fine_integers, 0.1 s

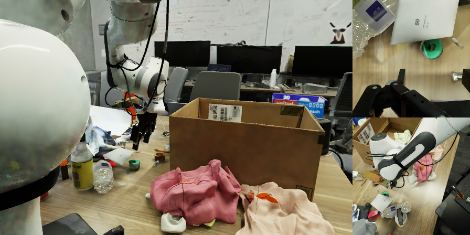R 514 450 118, -13 21 -97, 92 39 -4, 79. Camera 8 -257 469, 68 68 -27, 71 -71 0
51439,45045,11759,-16102,-24238,-1584,7919

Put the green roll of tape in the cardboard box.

51657,46080,10605,-15795,-23916,-2496,7973
